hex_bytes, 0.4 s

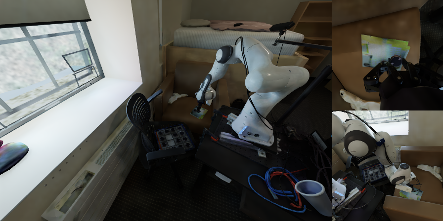R 367 857 1014, -1 100 1, -47 1 -88, 45. Camera 618, 0 65 76, 100 0 0

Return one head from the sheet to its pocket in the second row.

652D5F6AC814823800B2B
